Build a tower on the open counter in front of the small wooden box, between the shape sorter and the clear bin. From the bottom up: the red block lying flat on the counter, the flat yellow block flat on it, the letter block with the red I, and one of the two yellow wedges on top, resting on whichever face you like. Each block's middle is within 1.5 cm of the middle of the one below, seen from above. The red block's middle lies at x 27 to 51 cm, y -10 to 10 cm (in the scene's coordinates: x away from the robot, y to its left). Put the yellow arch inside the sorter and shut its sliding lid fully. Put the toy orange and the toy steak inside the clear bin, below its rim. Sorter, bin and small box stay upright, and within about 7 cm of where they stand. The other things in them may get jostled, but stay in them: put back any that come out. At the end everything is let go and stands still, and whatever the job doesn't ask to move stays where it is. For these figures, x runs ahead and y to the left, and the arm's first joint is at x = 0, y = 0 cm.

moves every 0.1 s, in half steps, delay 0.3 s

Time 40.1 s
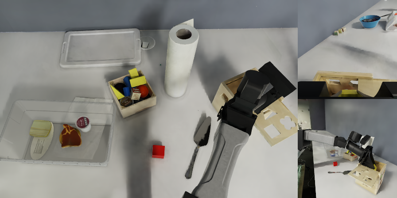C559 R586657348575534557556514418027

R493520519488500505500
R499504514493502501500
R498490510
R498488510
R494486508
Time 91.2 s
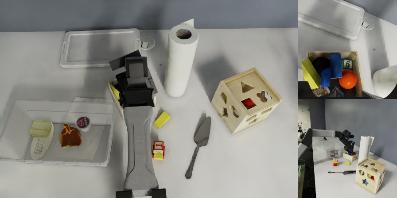C559 R491671361493569572593478530051

hold
hold
hold
hold
R498508513
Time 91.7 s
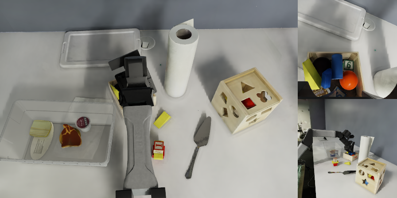C559 R490672361492569572592478531051

R496520525497500503500
R495532531
R495540531
R497528518
R499510508
hold
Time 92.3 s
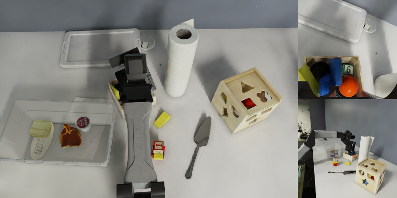C559 R489673365492569572592478532051

R500492503
R503510503500504500500
R505526506497504500500
R507534507496504498500
R507540507495506497500
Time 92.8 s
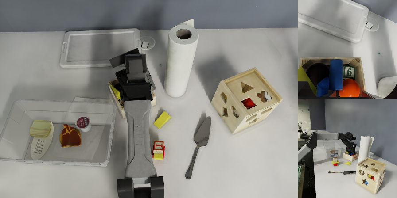C559 R489677367491570571592479532051

R507526507497506497500
R507508507
R504500504
R504500504
R504500504
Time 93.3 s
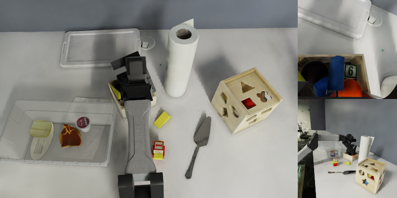C559 R490682367492572569592479532051

R503500503
hold
hold
hold
hold
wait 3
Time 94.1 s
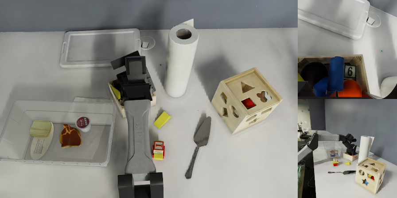C559 R490682368493572569592478531051

hold
R501502499500500500495
R501502499500500500495
R500504497499498501490
R499506496497498503490
R499506496499498501490
R502506496497500500490
R502506496497500500495
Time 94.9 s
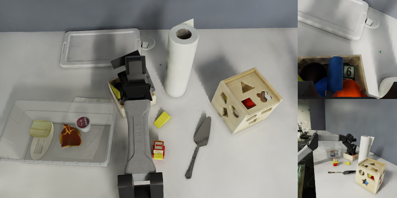C559 R490682368494571570593478530045

R502504496497500500495
R502504496497500500495
R500504497497500500505
R500504497
R500502497
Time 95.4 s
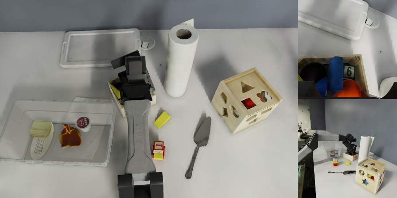C559 R490682369494571570593478530043

hold
hold
hold
hold
hold
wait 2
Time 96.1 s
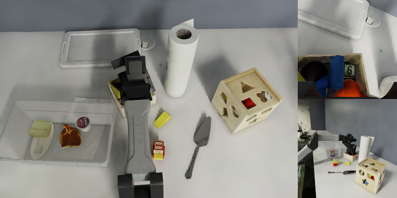C559 R490682368494572570593478531043

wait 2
R502466496508500501500
R502428490514500501500
R503406482518500500500
R502382475523500501500
R502358475528500502500
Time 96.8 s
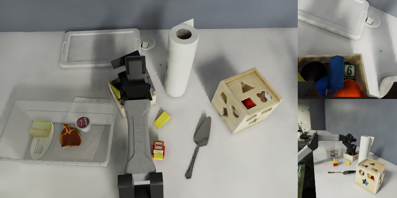C559 R490682368494571570593478531043

R503340476534500502500
R501328459534500502500
R497328442532500503500
R480342414531510518500
R463354394532520536500
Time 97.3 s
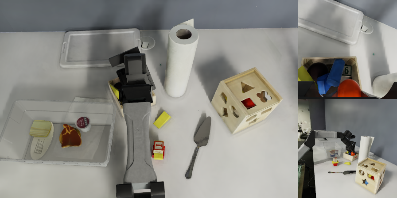C559 R490670365494566575593476529043

R430386378518530548500
R404410374506536556500
R382442385488538550500
R375468392473540545500
R377464403472542541500
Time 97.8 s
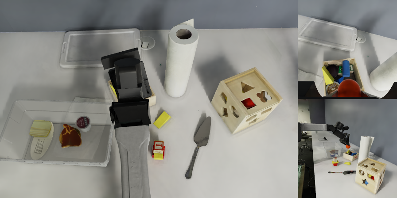C559 R483650349492555583598488518043

R376444417479544540500
R400480439478542530500
R421524455475540520500
R457574479473530505500
R485600495473522494500
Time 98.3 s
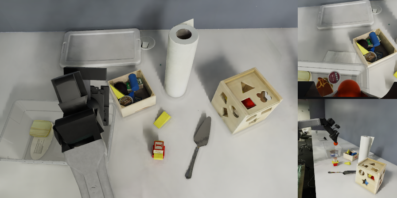C559 R456647325492574567599511499043

R501592501478514490500
R507584496479510489500
R507576493482506489500
R507570493484504488500
R506554495488502489500
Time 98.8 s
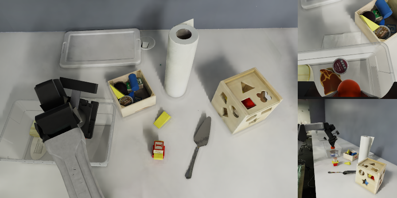C559 R447665321501587550598509483043

R505540493491502492500
R505518493496502496500
R505502493
R505496493
R505494493
